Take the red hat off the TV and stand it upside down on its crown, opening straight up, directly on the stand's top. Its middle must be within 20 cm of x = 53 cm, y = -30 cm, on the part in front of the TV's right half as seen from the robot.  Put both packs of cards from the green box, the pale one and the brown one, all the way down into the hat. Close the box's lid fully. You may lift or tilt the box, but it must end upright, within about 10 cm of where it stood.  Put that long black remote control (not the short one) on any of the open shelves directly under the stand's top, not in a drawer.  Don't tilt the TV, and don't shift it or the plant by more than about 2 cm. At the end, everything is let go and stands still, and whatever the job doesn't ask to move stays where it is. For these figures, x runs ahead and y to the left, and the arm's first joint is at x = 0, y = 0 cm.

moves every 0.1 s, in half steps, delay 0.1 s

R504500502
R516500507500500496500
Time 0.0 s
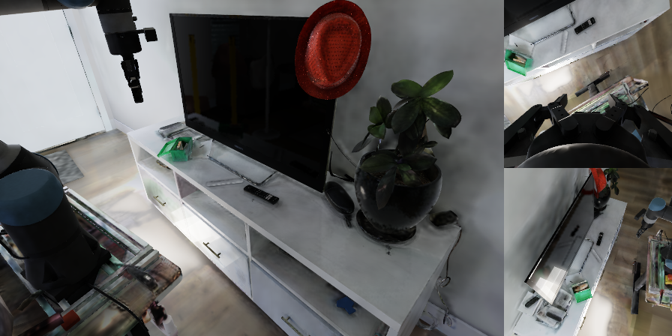C532 R419557434501600499535499406085

R534498515500498490500
R555496522501496484500
R573496530501496480500
R589494537501496476500
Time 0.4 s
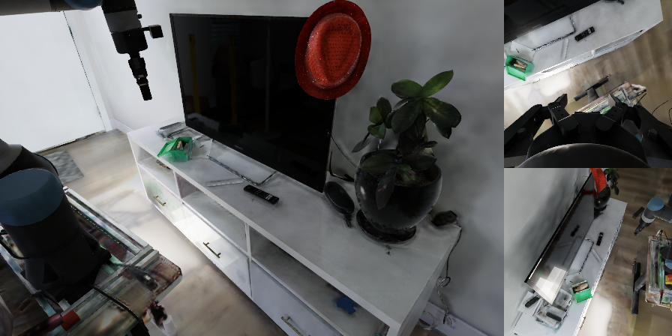C532 R428556438509600500536496407085

R601492543501496472500
R612488548501494470500
R622488552501494466500
R630484556503496464500
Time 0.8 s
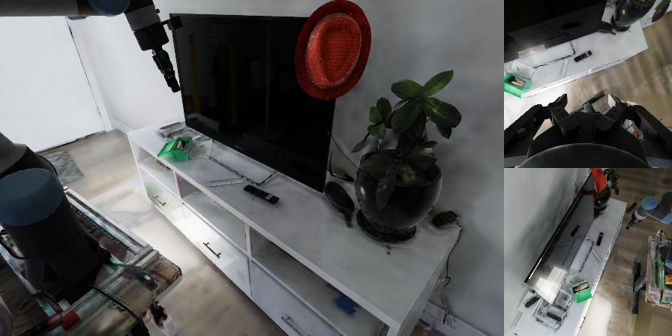C532 R447554446528596501538490408085

R634482558503498460500
R634480558501500458500
R634480556501500456500
R630478554501502456500
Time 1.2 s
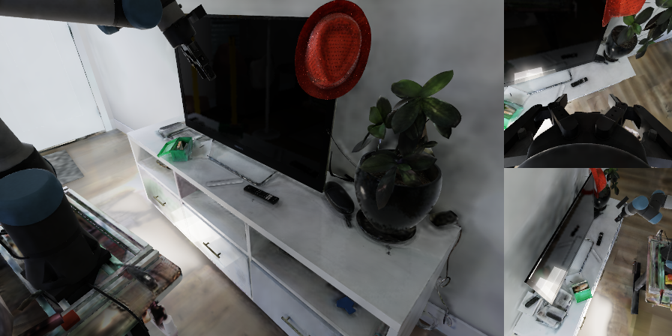C532 R472550457552585503535482408085

R626476552503504456500
R618476548503506456500
R609480542503508456500
R599482535503508458500
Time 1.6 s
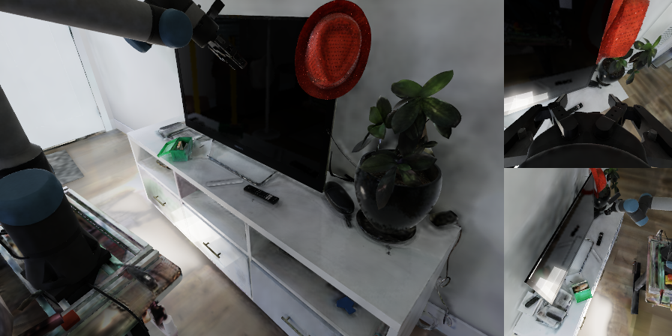C532 R494545466574568503526476406085

R587486531503510460500
R575488524505512462500
R563494518505514462500
R554498512505514464500
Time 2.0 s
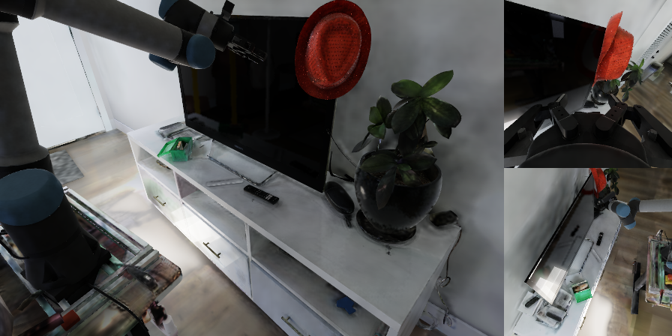C532 R508542470588547499512475404085

R544504505505514468500
R534508501507514472500
R526512497507514474500
R518514495507512476500
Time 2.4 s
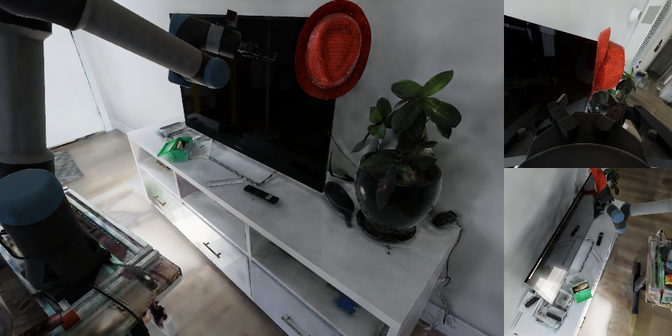C532 R515543470595529493499478402085

R512516494505512480500
R508516494505510484500
R504516494504508488500
R502514494504506492500
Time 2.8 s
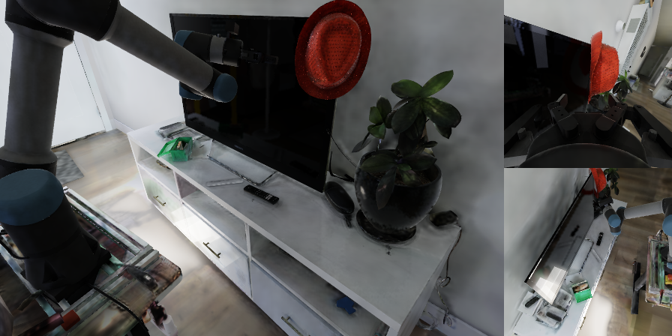C532 R517545469597519487490482402085

R500510496
R500506500
R500504500
R500504500
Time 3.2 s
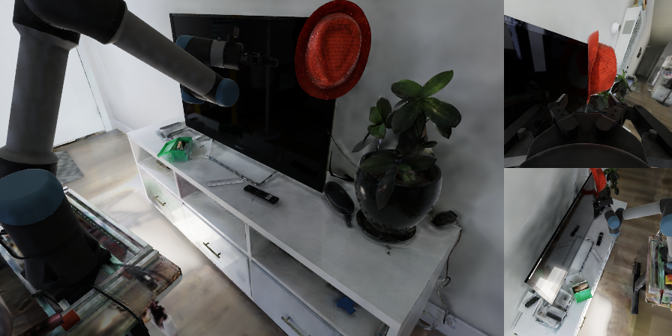C532 R517545469597517486489484402085

R500506500
R500504500
hold
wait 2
R508500498500500500483
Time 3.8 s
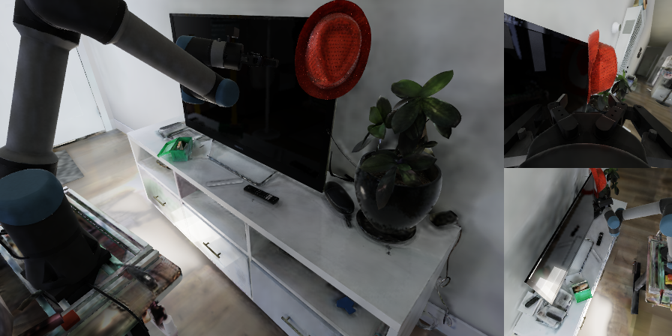C532 R517546469597517486489483402084

R516500497500500500483
R524498497500500498467
R526496497500500498481
R526496497500500500472
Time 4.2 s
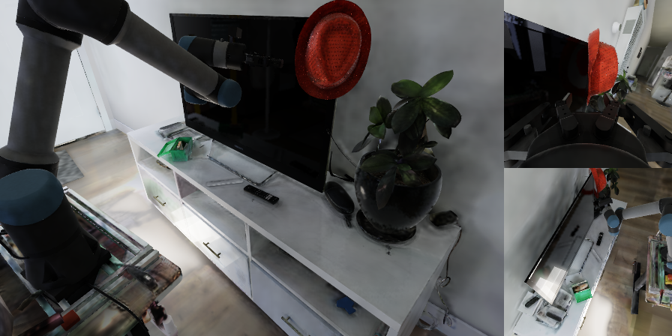C532 R520546468598517486489483402053

R526496495500500500486
R526498495500500500482
R526498495500500498492
R524500497502500500489
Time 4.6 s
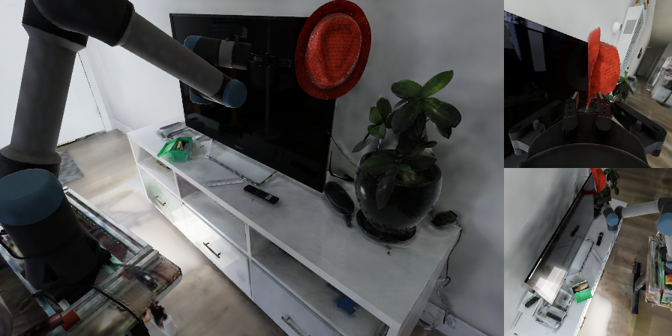C532 R525546468598517486489483402032

R524502497
R524502497502500500493
R524502497
R516500497500500500473
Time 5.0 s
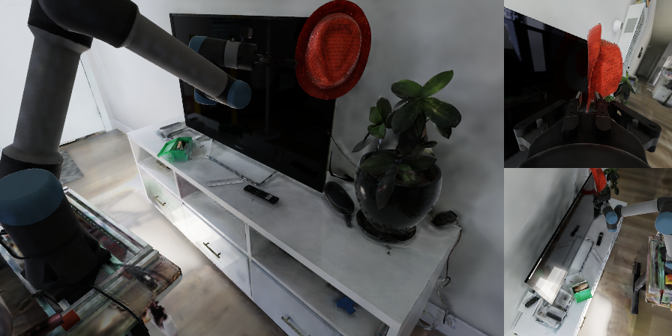C532 R528546467598517486489484402024

R508498498500500500475
R504498498500500500477
R502496500500500498491
R502496500
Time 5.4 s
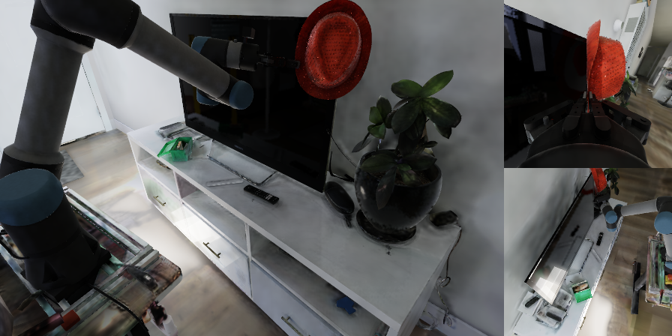C532 R529546467598517486489483402004

hold
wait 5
R500494494
R498486488
R499480482
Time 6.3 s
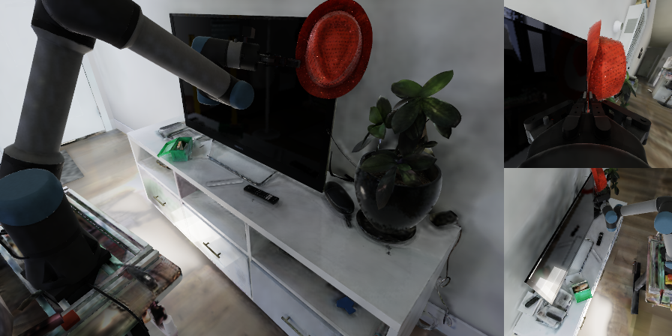C532 R530545466598517486489483402004

R497480482
R497480482
R497480484
R497478482
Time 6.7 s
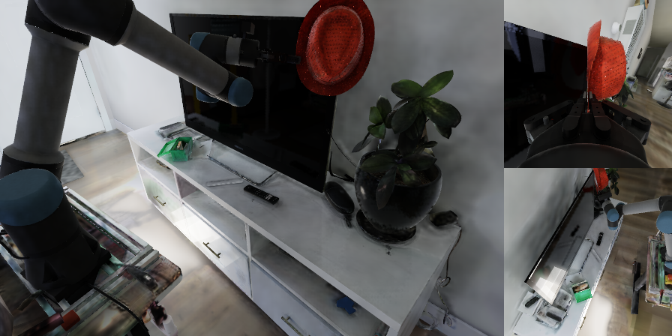C532 R529542463598516486489484402004

R497478482
R497478480
R497480482
R497480482
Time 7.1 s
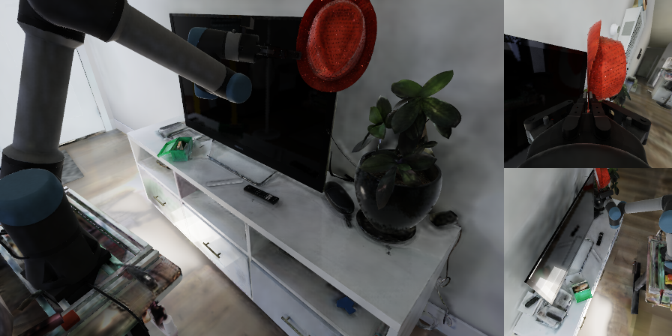C532 R529538460598516486489484402004

R495480482
R496484488
R496492492
hold
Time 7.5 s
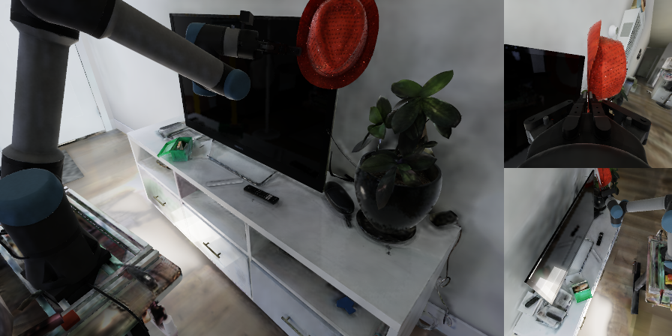C532 R529536459598517486489484402004

hold
hold
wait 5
R496506502504502500496
R482522507512502496496
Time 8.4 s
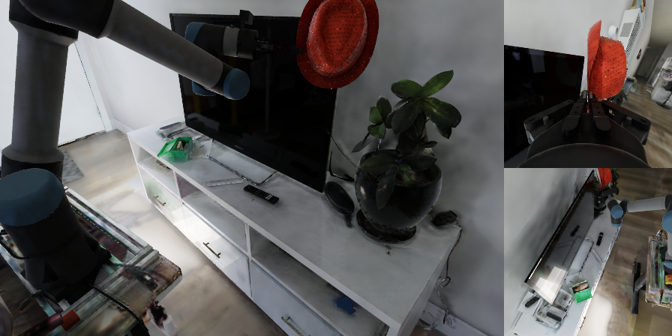C532 R528536458598517486489484402004

R460546511526506491496
R436572514540506487496
R418588513553508484496
R402598511561508482496
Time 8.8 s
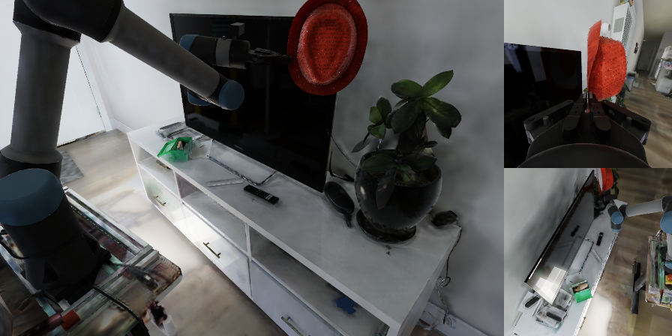C532 R519546460598513486485507401004

R390602502565508480496
R382600492567506480496
R383594482567506482496
R391582478563504484496
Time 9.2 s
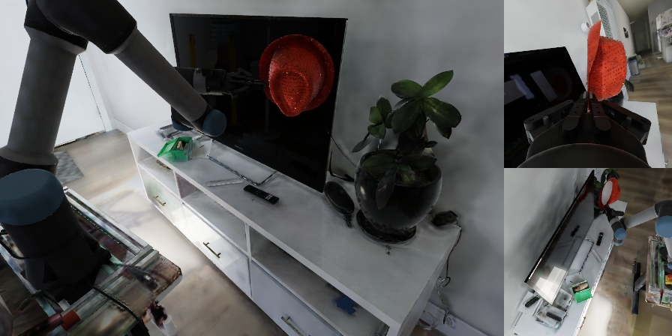C532 R499562458599506485484548414004

R405568475552504486496
R425552478540502489496
R452536484526502493496
R478520495512500498496
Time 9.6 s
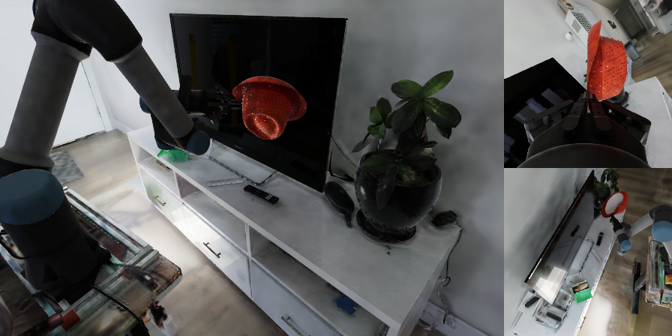C532 R484571454599503484487571431004

R494510500
R498504502
hold
hold
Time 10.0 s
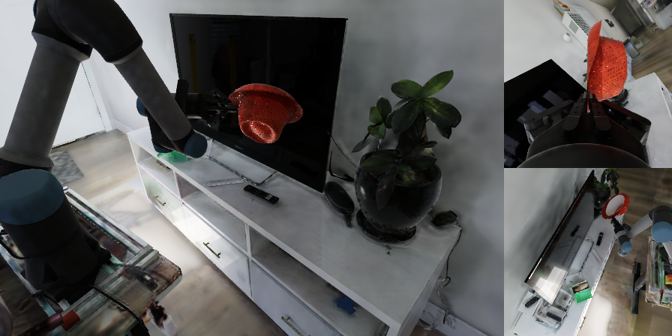C532 R484572454599503484487572432004

R504512506504498498496
R516544515516494497496
R531588525532486495496
R543632529546478494496
R545662529558472494496
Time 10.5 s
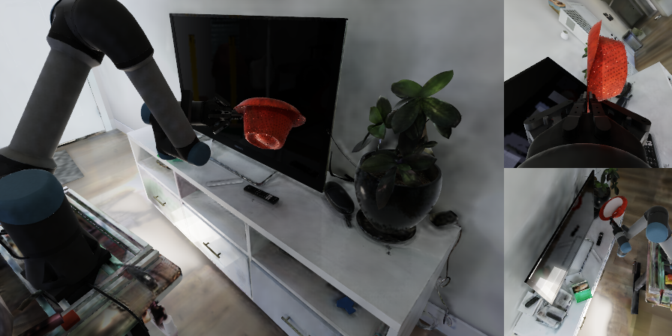C532 R488585458600503492494582444004

R535680521564468494496
R518686511568466498496
R498682498566466500496
R480666489562466502496
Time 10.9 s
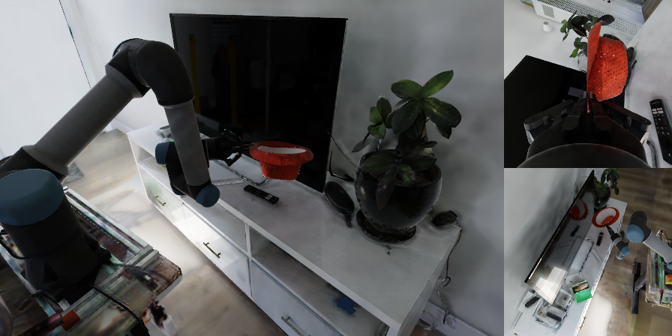C532 R492617460599499513503598481004

R468642485554470504496
R465608483542476503496
R472568487526486503496
R486532494510494500496
